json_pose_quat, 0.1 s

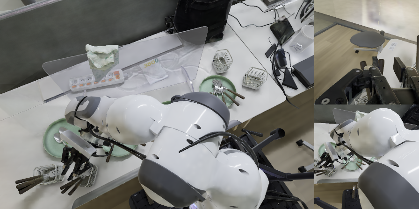R 333 465 220, -46 82 -35, 87 49 1, 31. Camera 138 173 1039, 34 -17 -92, -45 -89 0
{"arm": {"position": [0.333, 0.465, 0.220], "rotation": [0.491, -0.413, -0.710, -0.289], "gripper": 0.031}}

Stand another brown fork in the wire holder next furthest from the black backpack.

{"arm": {"position": [0.340, 0.429, 0.247], "rotation": [0.488, -0.408, -0.720, -0.276], "gripper": 0.030}}
